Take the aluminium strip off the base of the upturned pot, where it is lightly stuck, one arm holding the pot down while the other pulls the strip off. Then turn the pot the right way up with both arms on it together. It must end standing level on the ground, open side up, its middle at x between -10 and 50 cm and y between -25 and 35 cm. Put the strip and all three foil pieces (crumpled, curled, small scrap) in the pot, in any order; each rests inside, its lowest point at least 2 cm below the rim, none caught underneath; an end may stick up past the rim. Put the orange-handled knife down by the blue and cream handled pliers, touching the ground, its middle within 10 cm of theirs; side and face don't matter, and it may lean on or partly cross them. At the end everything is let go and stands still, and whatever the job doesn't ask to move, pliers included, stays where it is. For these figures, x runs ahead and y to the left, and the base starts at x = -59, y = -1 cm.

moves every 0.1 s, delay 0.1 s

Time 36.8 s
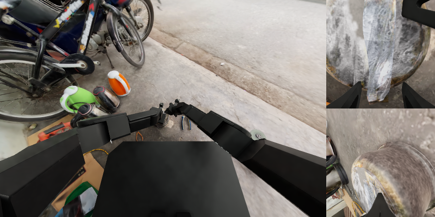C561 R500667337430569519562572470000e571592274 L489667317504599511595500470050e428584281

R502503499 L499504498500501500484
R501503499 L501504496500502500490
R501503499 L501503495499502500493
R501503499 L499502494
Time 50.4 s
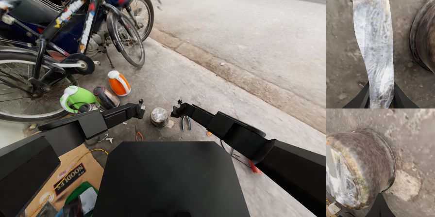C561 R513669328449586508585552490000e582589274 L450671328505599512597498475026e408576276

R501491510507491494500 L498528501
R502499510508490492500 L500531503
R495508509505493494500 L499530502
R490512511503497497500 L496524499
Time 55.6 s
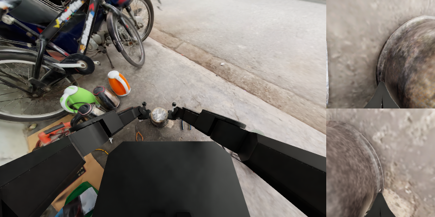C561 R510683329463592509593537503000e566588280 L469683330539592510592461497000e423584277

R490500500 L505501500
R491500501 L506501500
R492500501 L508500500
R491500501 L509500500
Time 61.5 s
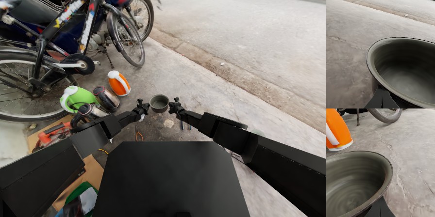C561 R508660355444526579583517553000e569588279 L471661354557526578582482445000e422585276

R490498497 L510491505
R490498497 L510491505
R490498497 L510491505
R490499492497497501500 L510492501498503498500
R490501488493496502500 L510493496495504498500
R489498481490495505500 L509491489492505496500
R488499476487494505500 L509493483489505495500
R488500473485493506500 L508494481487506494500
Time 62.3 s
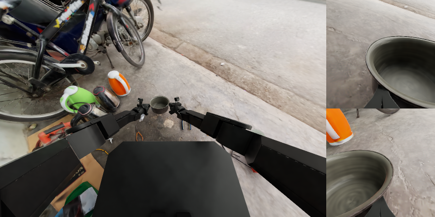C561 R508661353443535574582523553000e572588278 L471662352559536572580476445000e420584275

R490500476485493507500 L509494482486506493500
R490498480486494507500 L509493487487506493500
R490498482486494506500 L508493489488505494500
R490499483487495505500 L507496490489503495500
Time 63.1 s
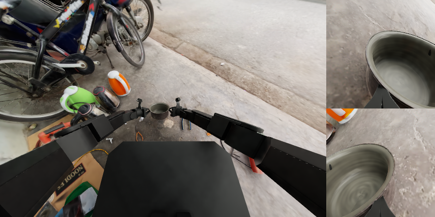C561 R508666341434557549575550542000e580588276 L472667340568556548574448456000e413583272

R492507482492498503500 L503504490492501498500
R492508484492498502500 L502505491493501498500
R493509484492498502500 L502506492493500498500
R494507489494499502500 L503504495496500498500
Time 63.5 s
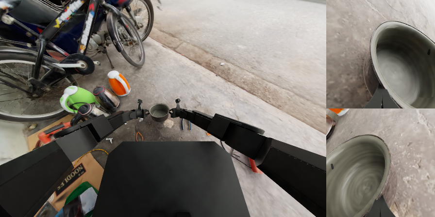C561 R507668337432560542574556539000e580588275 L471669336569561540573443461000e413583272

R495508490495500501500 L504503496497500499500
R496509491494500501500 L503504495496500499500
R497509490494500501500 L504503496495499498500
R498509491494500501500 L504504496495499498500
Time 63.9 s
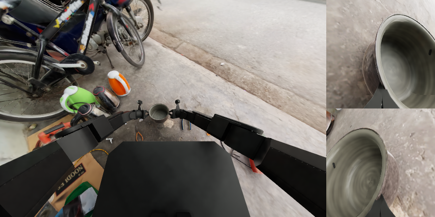C561 R507670335432562538573558536000e580589275 L471671335568563537573442464000e414584272

R498509491493501501500 L503504496495499498500
R498508492495501501500 L502503498497499498500
R497505494 L502500500
R497503494 L501499501
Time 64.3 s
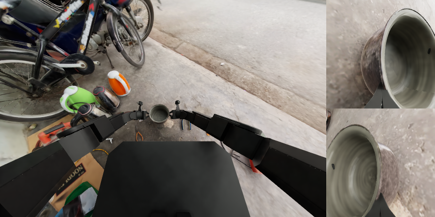C561 R508672334432565535574560532000e579589275 L471672333569564533572439467000e415584272

R497503494 L501499502
R496503494 L501499501
R497502495 L502499502
R497502496 L502499502
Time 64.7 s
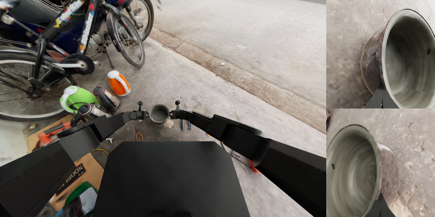C561 R508672334432564535573560531000e579589275 L471673333569564533572439467000e415584272

R497502496 L501499502
R497502497 L501499501
R497502497 L501499502
R497502497 L502499501
R497502497 L502499501
R497502497 L502499501
R497502497 L502499501
R498502497 L502499501
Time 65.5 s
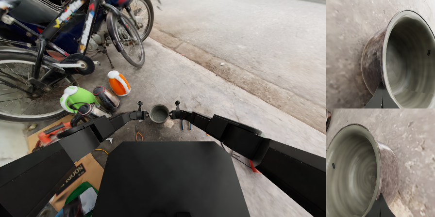C561 R507672333432564535573561531000e579589274 L471673333569564534572439468000e415584272

R498502497 L502499501
R497502497 L502499500
R497502497 L502499501
R506502499497500499500 L494499502498500501500
R514502500495501497500 L486500503496499502500
R519500503495502495500 L481499504495498506500
R524498505496503493500 L475499504494497509500
R533497506494505488500 L469495503494496512500
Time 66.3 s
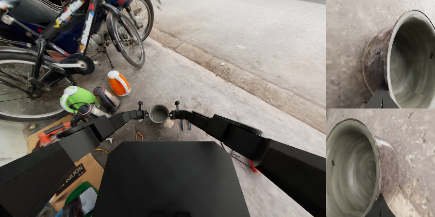C561 R508672332435570530576560526000e580589274 L471673332566570529575439475000e414584272

R539496505493507485500 L463493503493494515500
R546495502493510487514 L458495500494495518514
R555498500493513488506 L457499498496496520509
R563502496493515490508 L462502497497498521522
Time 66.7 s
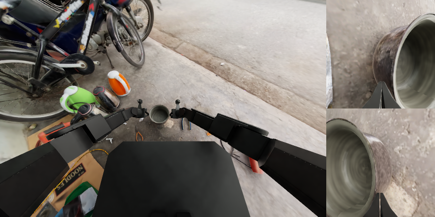C561 R512669331447580526585551514004e584588273 L466671333552581526586451484004e409582271

R565507488492516491500 L466502496498500520515
R556510488494513493500 L468501499499500515511
R555507490495513493505 L465502499499499516517
R558506490494515492505 L458506498498499520516
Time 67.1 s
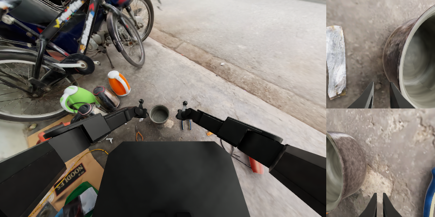C561 R526670326457587526588546492009e593588267 L463671331533591524594470485025e409580272

R555506492495512493500 L464505498498500516511
R559507490494513493506 L466505501499499516516
R562507489493516492506 L466507501499498518515
R557506490495513492500 L471506500499499515510
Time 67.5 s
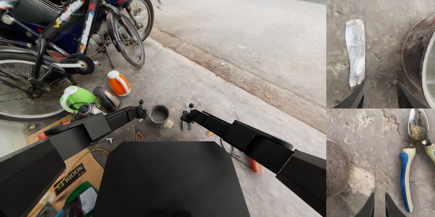C561 R537670321465590525587542474016e598588262 L456673329514597522598489486045e410580273

R558507489495513492506 L478511502499500510508
R560505488493515492505 L476516505500499509507
R556504489494513493500 L470517506500498509505
R560505489495513492506 L466520506499497508500
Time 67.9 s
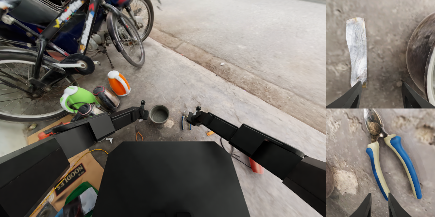C561 R548671316472593522584535458021e602588256 L459676329510597521598493484051e414581276

R561505487493515492506 L466522509499497507500
R556505487494513492500 L468519509499497507500
R559504488494513491506 L468514508500497507500
R561503486493515492505 L467512507500497507500
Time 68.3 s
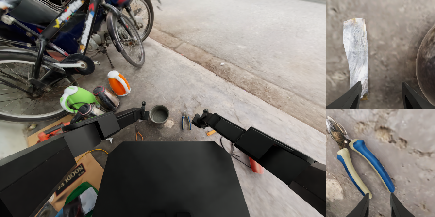C561 R557672312478596519578529445027e606587252 L458682331510597521598494484051e418582277

R557502488495512492500 L468511505499497507500
R560503486494513491506 L470507504499498506500
R561502484492515492506 L471503504500498506500
R556502487494513493500 L469502504500497506500
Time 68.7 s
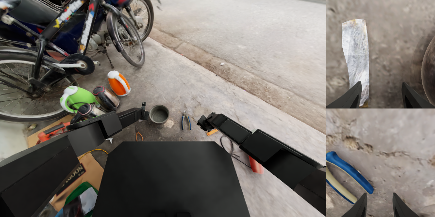C561 R569672307485598513567520429035e609586247 L458684332509597520599494484051e421583278

R561502486494513491506 L470502503500498506500
R563503483492515491505 L471502503500498506500
R558502485493513492500 L476502503500498504500
R562503484492514491505 L481502501500498503500
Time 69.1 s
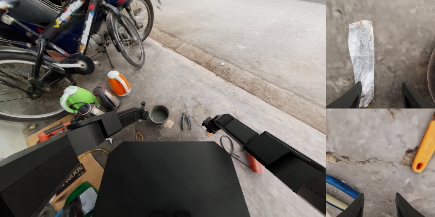C561 R578672304489599509559514420040e611586244 L456684333507598521599496485051e421583278

R563504483491516490505 L484502500
R554504486494512491500 L491501500
R549510490495508493500 L497501500
R545514491495507494500
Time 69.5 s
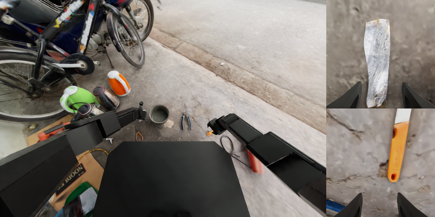C561 R588674300494600504547506412044e612585243 L451684333504598521599499486051e420582278

R546514491495507493500
R538511498497505494500
R530509502498503495500
R527509501498502495500
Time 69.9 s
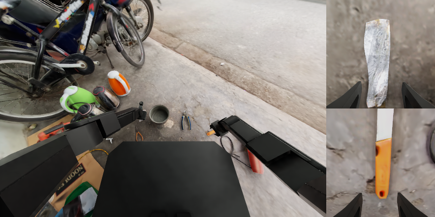C561 R594680300495600501543503410044e611586244 L451684333504598521599499486051e420582278

R527508498498502495500
R529507496497502494500
R529506498498502494500
R527506500498502495500
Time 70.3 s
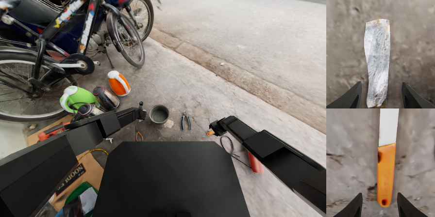C561 R594683300495600501543503410044e610586246 L451684333504598521599499486051e420582278

R527506498498502495500
R528504497498502495500
R528501496498502494500
R528499496498502494500
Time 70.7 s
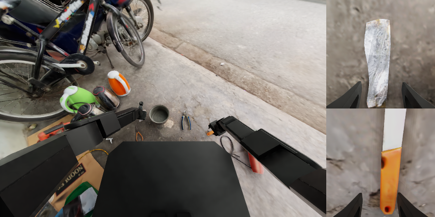C561 R594685301495600501543503410044e608587248 L451684333504598521599499486051e420582278

R525498498498502495500
R526498497498502495500
R526498498498502495500
R522498497499501496500
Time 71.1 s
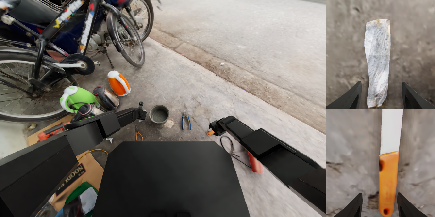C561 R595685301496600500543502410044e608587248 L451684333504598521599499486051e420582278

R518498498499501497500
R513499498
R505500499
hold
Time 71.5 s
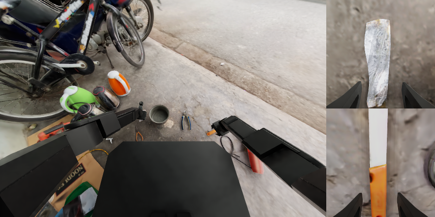C561 R600685300499600499542500409044e610586248 L451684333504598521599499486051e420582278

hold
R501502501 L499503500
R502505502 L498505501
R504506502500501500505 L497506501
R502507501500501500505 L498507501500500501500
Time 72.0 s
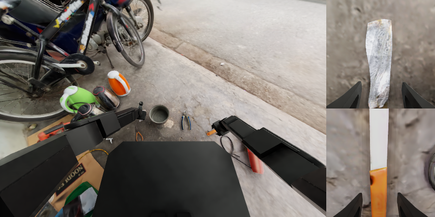C561 R602685301499600500542500409045e610585249 L450685333504598521599499486051e420582278

R501508501500501500505 L502507502
R499509501 L503508501
R495508501 L508508501
R492508500 L512508500
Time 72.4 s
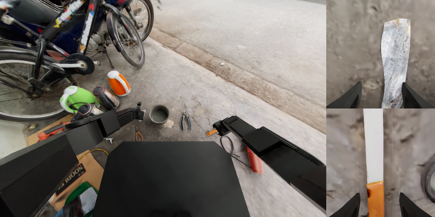C561 R605687301501600500541500409050e609585250 L446687334502598521599501486051e420582279

R492506500500500501487 L512507498499501499492
R492505500500500501487 L511506496499501499492
R492504500500500501492 L510506495499501499493
R492504500 L507506495
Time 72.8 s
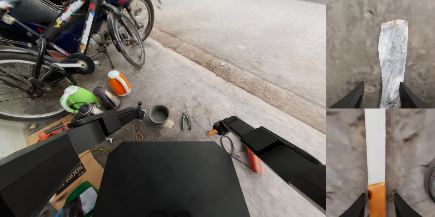C561 R604688301501600500541499409036e608586251 L447687335503598521599500485044e422582280

R492503500 L507506495
R492503500 L507506495
R493503500500500501491 L507506495499500500490
R493503500500500501491 L507506495499500500490
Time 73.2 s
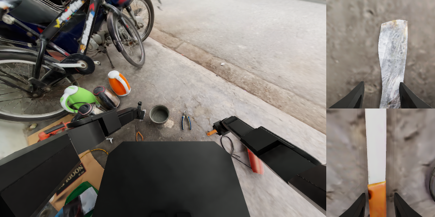C561 R604688301501600500541500409034e608586251 L448687335503598521599500485042e422582280

R494503499500500501495 L506506495499500500493
R497502498 L503506495
R498502499 L503506495
R498502499 L504506495
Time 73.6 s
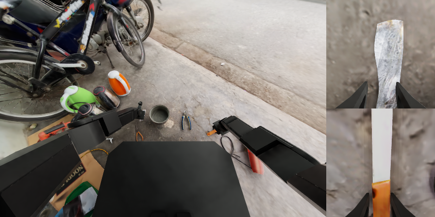C561 R603688302501600500541500409026e608586251 L448687335504598521599499485035e422582280

R498502499499500501484 L504506496499500500480
R498502499499500501484 L503506495499500500480
R500502500500500500490 L501506495499499501488
R500501500500500500490 L501507494
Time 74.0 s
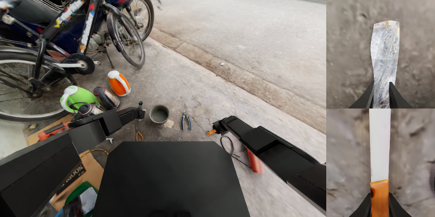C561 R603688302500600500541500409021e608586251 L449687335504598522599499485018e422582280

R500501499500500500490 L502506495
L502505496
L502505495
L502505495
L502505496
L502505495
R501502499 L502505496
R501502499 L502505495
L502505495
L502505495
L502505496
L502505495
L502505495
L502505496
L502505495
L502503495499500500513
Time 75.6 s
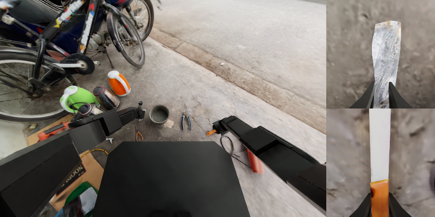C561 R603688302500600500541500409021e608586251 L449687335504598522599499485017e422582280

L502502496499500500513
L503500495499500500524
L506498495500501499517
L508499494498503499514
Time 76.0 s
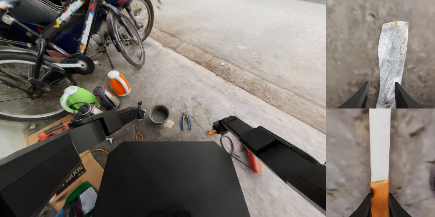C561 R603688302500600500541500409021e608586251 L448686336502598522599501487040e422582280

L507500493497504499506
L501501492495504500506
L500500492493505501505
L499499495495504501500
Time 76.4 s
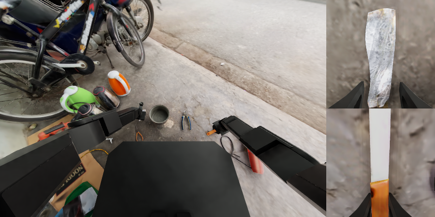C561 R603688302500600500541500409021e608586251 L450687332503599515598500482045e422582280

L499497501497503500500
L499497501497503500500
L497498501
L499499502
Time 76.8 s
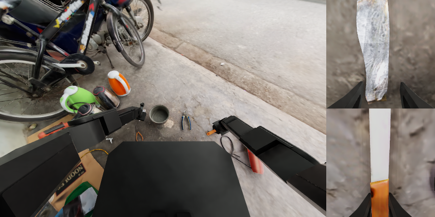C561 R603688302500600500541500409021e608586251 L450687330503600509597499477046e422581281

L499499502
L499499502
L500498502
L500498502
L499499502
hold
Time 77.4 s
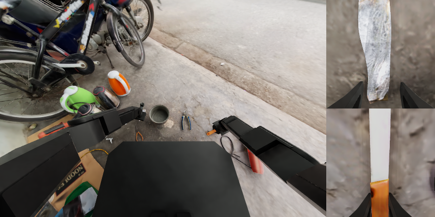C561 R603688302500600500541500409021e608586251 L449687330503600509597499477046e422581281

hold
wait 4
L500502501
L500504502
L501505502
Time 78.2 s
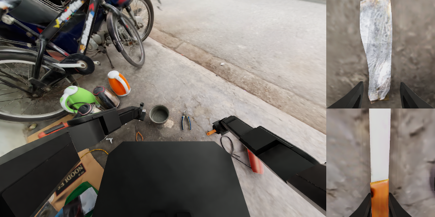C561 R603688302500600500541500409021e608586251 L449687330503600509597499476046e422581282

L501505503
L505505502
L510505501
L512504501
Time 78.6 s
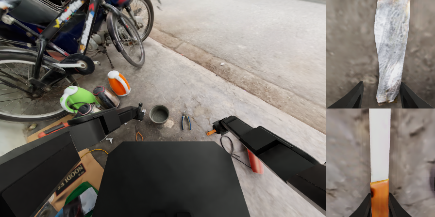C561 R603688302500600500541500409021e608586251 L446688331501600509597501478046e422580282

L511503500
L511503500
L512503500
L512503500
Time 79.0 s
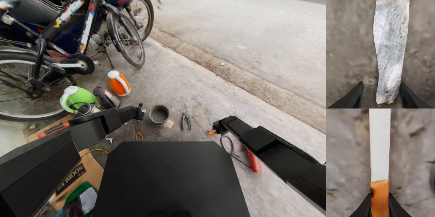C561 R603688302500600500541500409021e608586251 L446688331502600508597500477046e423581282

L511503499
L511503500
L512503500
L511503500
L512503499
L512503499
L512503499
L512503499
L511503500500501499493
L509503500500501499493
L509503500500501499487
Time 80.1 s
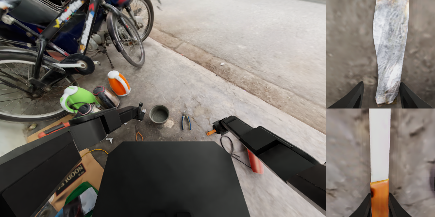C561 R603688302500600500541500409021e608586251 L447688332502600509597500477041e423581282

L506503499500500500492
L506503499500500500495
L506503498
L506503497
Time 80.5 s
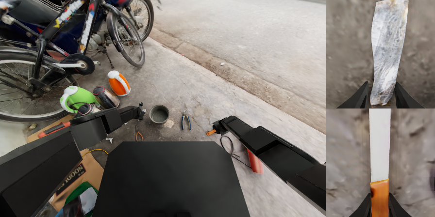C561 R603688302500600500541500409021e608586251 L447688332502600509597501478034e424581283

L506503497
L506503498499501499492
L507503498499501499492
L505503498500500500495
L504502498
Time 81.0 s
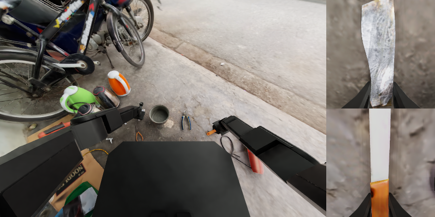C561 R603688302500600500541500409021e608586251 L447688332501600509597500477027e425581283

L504502499
L502502498
L502502498500501499485
L503502498500501499485
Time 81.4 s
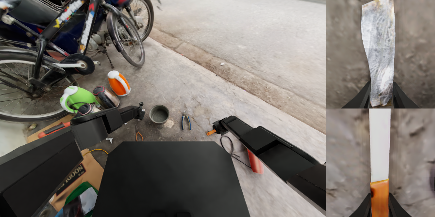C561 R603688302500600500541500409021e608586251 L448688333502600510597500477026e425581283

L500502497499500500487
L500502498499500500487
L499502498499500500487
L500502498
hold
hold
L500502499
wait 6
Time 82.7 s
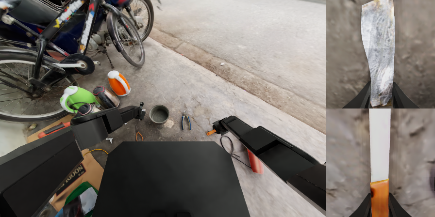C561 R603688302500600500541500409021e608586251 L448688332502600509597500477026e425581283

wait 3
L500496499
L500491499
L500488500
L495485502
L488489504
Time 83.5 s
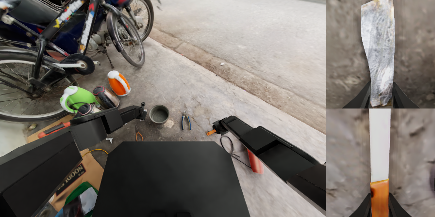C561 R603688302500600500541500409021e608586251 L452686331503600507597499476026e424581282

L489494504
L492497504
L493497504
L492497504
L493497504
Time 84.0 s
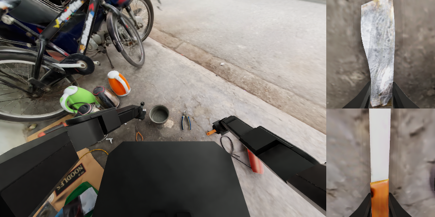C561 R602688302500600500541500409021e608586251 L451684331503600508597499476026e421580282

L492497504
L493498503
L497499503
L500499503
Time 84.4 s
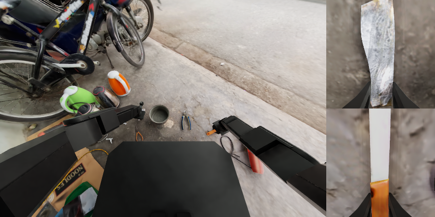C561 R602688302500600500541500409021e608586251 L449684331502600508597500477026e420579282

L501499502
hold
hold
hold
hold
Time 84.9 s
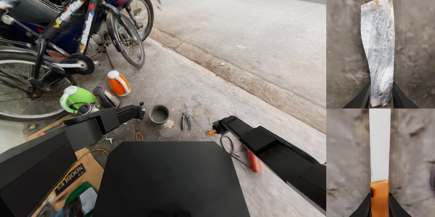C561 R602688302500600500541500409021e608586250 L449684331502600508597500477026e419579281

R499489497 L500495500
R498477495 L500489500
R494469502502495501490 L501482499500502500490
R499463514504491499490 L501477500
R498471519504485498490 L504473501500503499490
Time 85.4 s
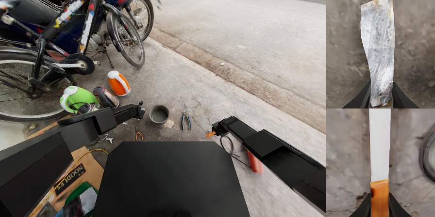C561 R598681298499600497544498410021e611585248 L448678329501600507597501477026e415577281

R492483518503480499490 L505470503500503499490
R492490518502479499490 L506469504501503499490
R496491518502480498490 L508469503501503499490
R498491518502481497490 L512472501500504500490
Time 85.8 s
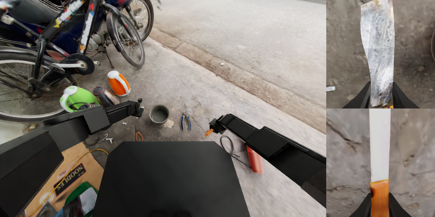C561 R591678302497600498568501427021e613581252 L449668329501600505597500475026e409573280

R497492518501481497490 L516474501500504500490
R495493518501480498490 L524479500499506500490
R496493519502481498490 L528484497497509501490
R497494517502481497490 L531492496497509501490
